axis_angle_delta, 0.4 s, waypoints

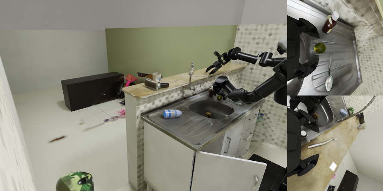R 729 -98 923, 44 59 -67, 80 -60 0, 92. L 530 -52 713, 13 -64 -76, -99 0 -17, 86. Camera -187 1546 1346, 72 -60 -36, -64 -77 0

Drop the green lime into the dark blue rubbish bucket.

right position: 0.0 0.0 0.0; gripper: 9.2
left position: 0.1 -0.5 -0.4; rotation: 0.21 -0.57 -0.79 0.2; gripper: 3.8
